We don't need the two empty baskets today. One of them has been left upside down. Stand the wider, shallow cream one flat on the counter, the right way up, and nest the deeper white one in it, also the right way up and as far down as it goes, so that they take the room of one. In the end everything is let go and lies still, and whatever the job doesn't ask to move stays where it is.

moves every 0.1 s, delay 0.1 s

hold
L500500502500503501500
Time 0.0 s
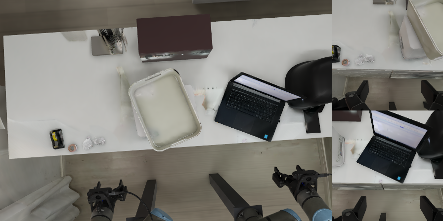C588 R627789203498589546600498508088 L444788187498589546600497509088

L500499504499507502500
L500499507498511504500
L500498510498514505500
L500499512498517506500
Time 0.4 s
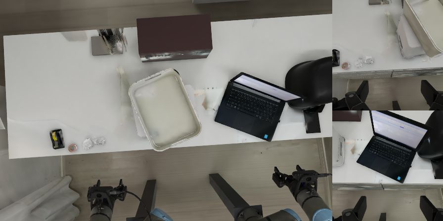C588 R627789203498589546600498508088 L444788188500589545600500500088

L500498514497520507500
L500498516497522508500
L501499519496525508500
L501500521497528508500
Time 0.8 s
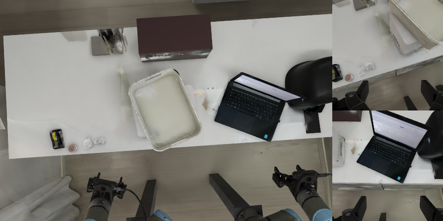C588 R627789203498589546600498508088 L444787194503591541595510471088

L502501523496530509500
L503503525497532510500
L504504527497533510500
L505505529497535510500
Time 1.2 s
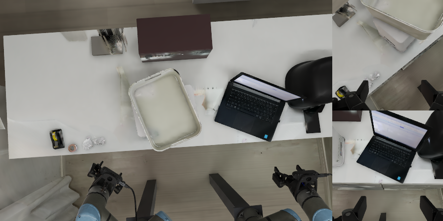C588 R627789203498589546600498508088 L445789203508593535575518436088

L506506530497536510500
L508508532497538510500
L510510533498538509500
L511511534498538509500
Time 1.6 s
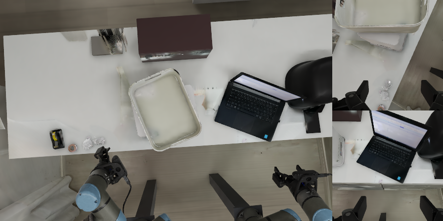C588 R627789203498589546600498508088 L447791214511596527535522409088

L513513533498538508500
L514514534498538508500
L516516533498538507500
L517517533498537507500
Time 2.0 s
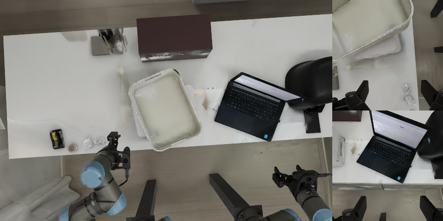C588 R627789203498589546600498508088 L452797227512597519487521403088

L518518532498536507500
L519518530498535506500
L519519529499534505500
L519518527499532505500
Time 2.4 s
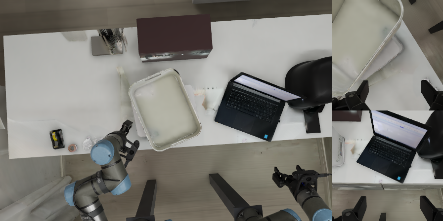C588 R627789203498589546600498508088 L459803238512599512445516418088

L519518525499529504500
L519517522499527504500
L518516520499524503500
L516515517499521503500
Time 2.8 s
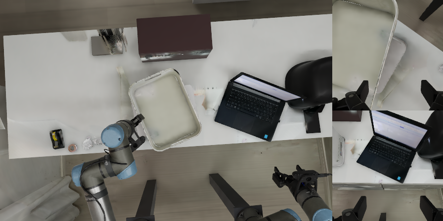C588 R627789203498589546600498508088 L466810246510599507419512442088

L513512515499518502500
L511510511499514501500
L509507509500511501500
L505505505500506501500
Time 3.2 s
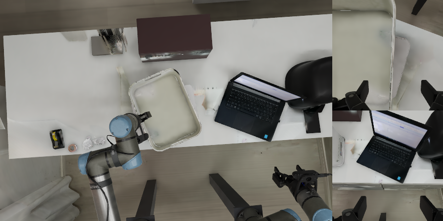C588 R627789203498589546600498508088 L470814250509599504410510458088

L502502503500503501500
hold
hold
hold
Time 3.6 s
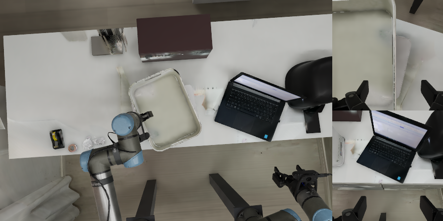C588 R627789203498589546600498508088 L471814251509600503409509461088

hold
L501506500500500500460
L501512500500500500460
L501517500500500500460
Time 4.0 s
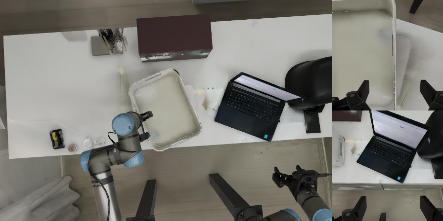C588 R627789203498589546600498508088 L471816251509600504408509461070

L501517500500500500460
L501517499500500500471
L501517499500500500482
L501517500
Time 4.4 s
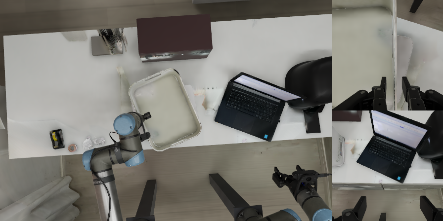C588 R627789203498589546600498508088 L471822251509600504408509461026

L502517501
L502518500
L502516500
L501510500500500500473
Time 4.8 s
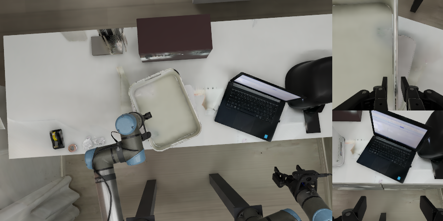C588 R627789203498589546600498508088 L472827251509600504408509461026

L500505500500500500473
L500502499500500500475
L500501499500500500491
hold
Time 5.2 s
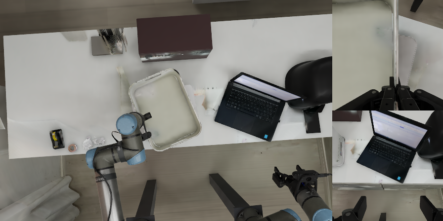C588 R627789203498589546600498508088 L472828251508600504408509461004

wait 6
L492479499
L484457499
L465448499
L454456498
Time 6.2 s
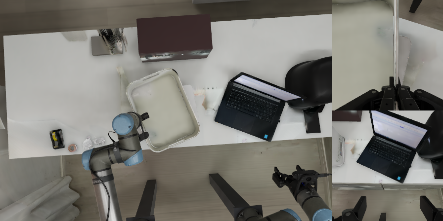C588 R627789203498589546600498508088 L467817251508600503408509461004

L444464497
L444463497
L443464497
L443465497
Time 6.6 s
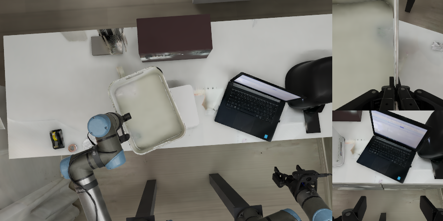C588 R627789203498589546600498508088 L446804250508600504408509461004

L444465498
L444466498
L444466498
L443466497
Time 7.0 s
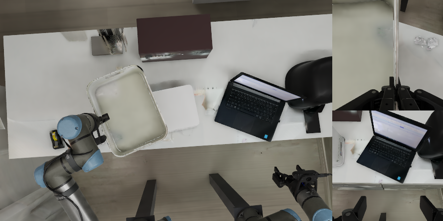C588 R627789203498589546600498508088 L426792249508600504408509461004

L464478498
L484491499
L501500500
hold
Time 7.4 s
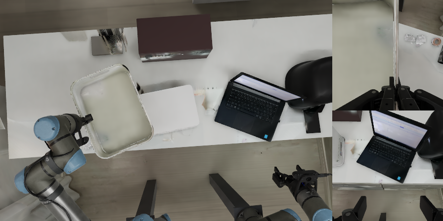C588 R627789203498589546600498508088 L417787248508600504408509461004

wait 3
L498502501500498500496
L491511505500493500496
L481523509500487500496
L470538513499480500496
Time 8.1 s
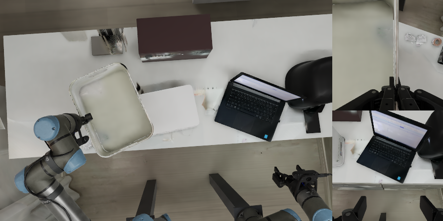C588 R627789203498589546600498508088 L415788250508600505410509456004

L463549515499475500496
L458558515499470500496
L455565513500467500496
L453569510500465500496
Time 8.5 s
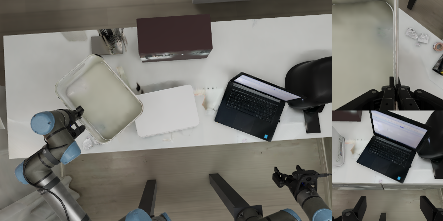C588 R627789203498589546600498508088 L400808256506600507433509427004

L453572506500464500496
L455571502500464500496
L459569498500465500496
L464564495501468499496
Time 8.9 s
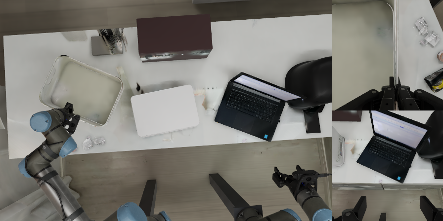C588 R627789203498589546600498508088 L384833257502600509472510405004

L469558493501471499496
L475548492501476499496
L482537493501481500496
L489523495501489500496
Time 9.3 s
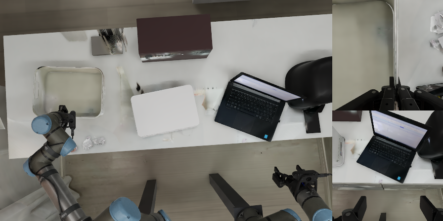C588 R627789203498589546600498508088 L375850255500599511501511401004

L495511497500495500496
L498504499
L500502499
hold
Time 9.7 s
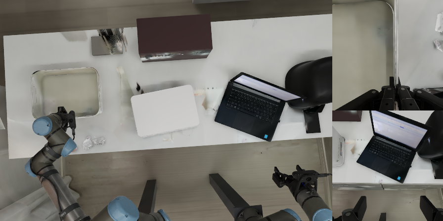C588 R627789203498589546600498508088 L373854254499599511508511401004

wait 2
L499507500
L500513500
L500518500
L500518499
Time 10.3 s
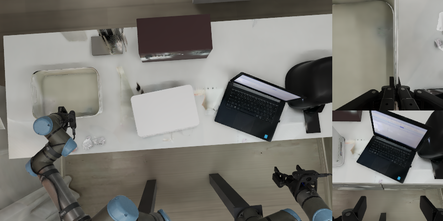C588 R627789203498589546600498508088 L373856254499599511508511401004

L500518499
L500514499
L501514499
L500515500
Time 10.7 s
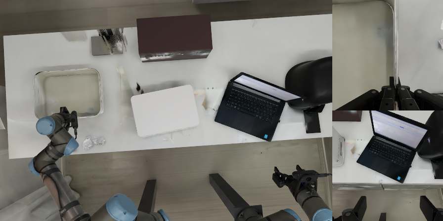C588 R627789203498589546600498508088 L373862254499599511508511401004

L500518499
L500514500
L501512499
L500510499
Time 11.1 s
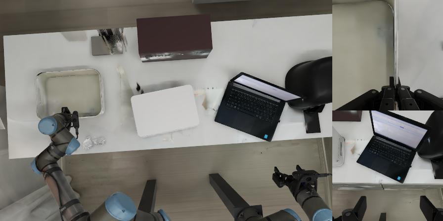C588 R627789203498589546600498508088 L373867254499599511508511401004

L501509499
L500507500
L500504499500500500527
L500503499500500500527
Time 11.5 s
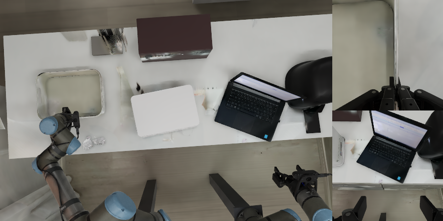C588 R627789203498589546600498508088 L373869254499599511508511401004

L501502499500500500526
L500501499500500500514
hold
hold
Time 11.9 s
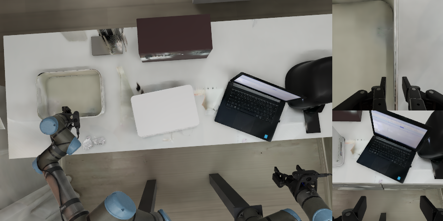C588 R627789203498589546600498508088 L373869254499599511508512401031

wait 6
L501483498
L501467497
L508455495
L514457496
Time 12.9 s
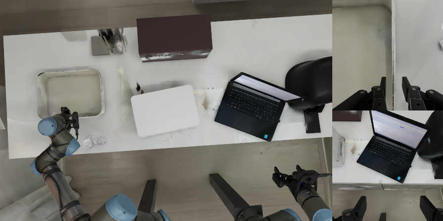C588 R627789203498589546600498508088 L374863253499599511508511401031

L523461495
L527464495
L519478497
L509491499
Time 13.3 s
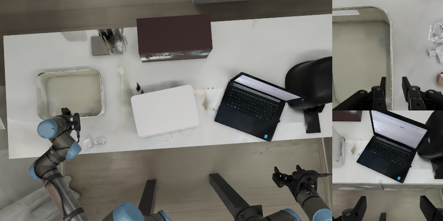C588 R627789203498589546600498508088 L382847251499599512508512401031

hold
hold
L508502502501500498500
L530504506505500494500
L560505511510501487500
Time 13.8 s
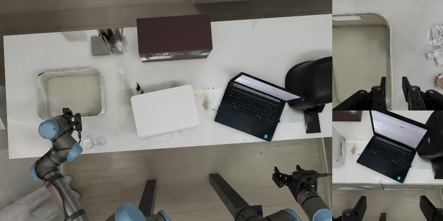C588 R627789203498589546600498508088 L385848252501599513508513401031

L587502514515501482500
L605498512518502477500
L614493507519502475500
L613488500518503474500
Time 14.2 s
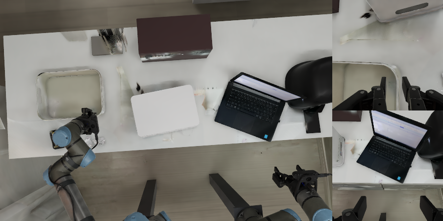C588 R627789203498589546600498508088 L420848256527590533512531406031

L601484495515502477500
L580484491512502481500
L551488493507502488500
L523494496504501494500
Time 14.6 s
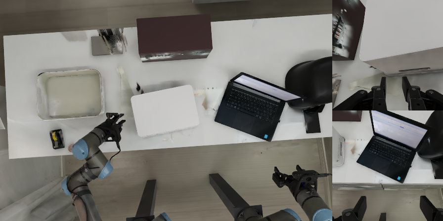C588 R627789203498589546600498508088 L451843253549574545519542411031

L506498500
hold
hold
hold
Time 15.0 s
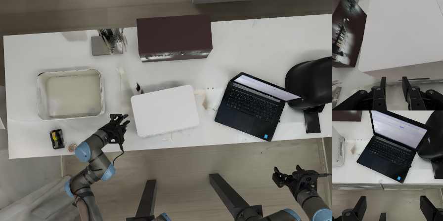C588 R627789203498589546600498508088 L453843253550573546519542411031

R498500502
R494501507500496500500
R486502515500492499500
R478503523500487499500
R471505530500484499500
R465507537500480499500
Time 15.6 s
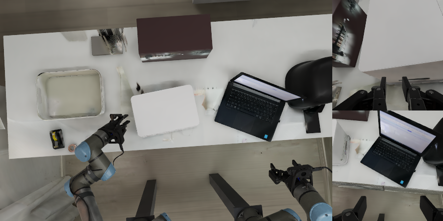C588 R622790209494589545598497519088 L453843253550573546519542411031

R460511542501477499500
R455513547502474499500
R451517549502471499500
R448521552503470498500
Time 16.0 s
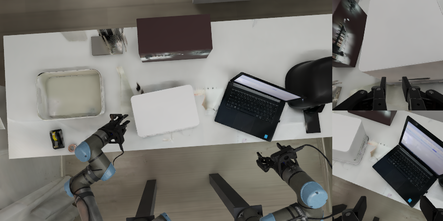C588 R605795226480588542586495551088 L453843253550573546519542412031

R446525552505469499500
R445529552507468499500
R445533551507466500500
R445537549508467500500
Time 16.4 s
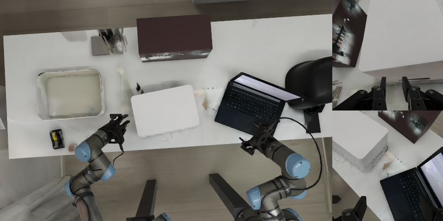C588 R588803243467586538563490577088 L453843253550573546519542412031

R447540546509467501500
R450541542511469501500
R453543538511470501500
R456543534511472501500
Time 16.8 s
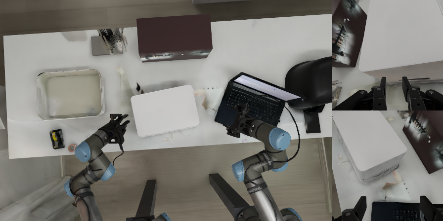C588 R567820261450581531523478595088 L453843253550573546519542412031

R460543529511474501500
R464540524511476502500
R470537519510479502500
R474533515509482502500
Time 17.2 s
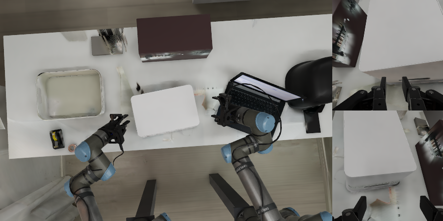C588 R554834270440576525494465594088 L453843253550573546519542412031

R480528511507486502500
R485521507506489501500
R491512504503493501500
R496505502502497500500
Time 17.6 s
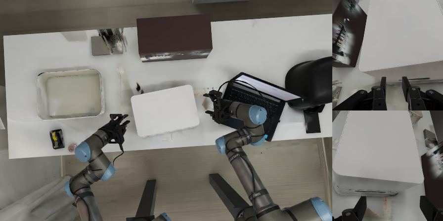C588 R548842273436574521482459589088 L453843253550573546519542412031

R498501501
hold
hold
hold
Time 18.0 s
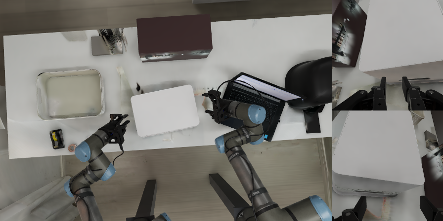C588 R548843274435573521481458589088 L453843253550573546519542412031

R498506499500500500460 L501506500500500500469
R497512499500500500460 L502512500500500500469
R497518499500500500460 L503517500499500500471
R497518499499500500460 L504518500499501500487
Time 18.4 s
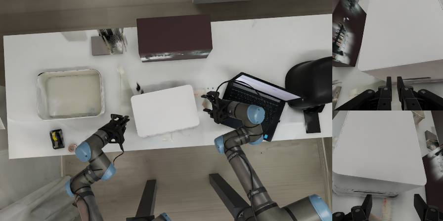C588 R547846274435573521481457588057 L453846254550573546519543412000

R498512499499500500460 L503513500
R497511499500500500460 L504513499
R497512499500500500468 L504513499
R497516499500500500482 L504516499
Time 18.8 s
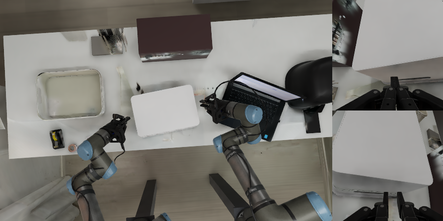C588 R546850273435573521481457588007 L454850254550573546518543411000

R498514499500500500493 L503514500
R498512499 L503513500
R498509499 L503510500
R498508499 L503509499
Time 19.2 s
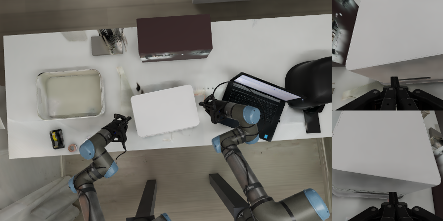C588 R545854273435573521481457588000 L454854254550573546518543411000

R498508499 L503509499
R498509499 L503510499
R498509499 L503510499
R499508499 L503509499
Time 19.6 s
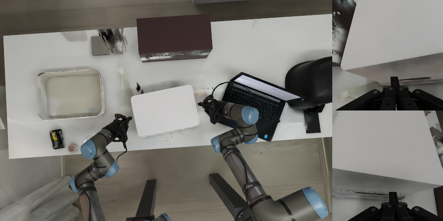C588 R545857273435573521481457588000 L455856254550573546518543411000

R499507500 L503508499
R499506500 L503507499
R499506500 L503506499
R498505499 L502506499
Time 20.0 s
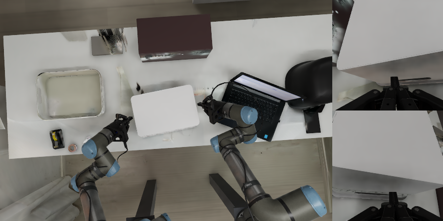C588 R544859273435573521481457588000 L456858254550573546518543411000

R499505499 L502506499
R499505499 L502506499
R500505500 L502505499
R499504500 L502505499
